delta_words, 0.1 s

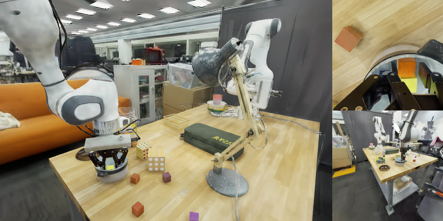R -205 405 529, -1 100 0, -96 -1 -27, 36. Camera 440, 0 29 96, 100 -1 0

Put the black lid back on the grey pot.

R up 21 tipaway 0 close 1
